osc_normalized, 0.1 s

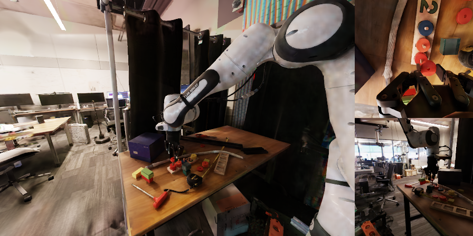R 579 93 83, -1 2 -100, -100 4 1, 36. Camera 135 471 457, 71 -66 -24, -69 -72 -3

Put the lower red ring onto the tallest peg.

[0.000, 0.000, 0.000, 0.000, 0.000, 0.000, 1.00]
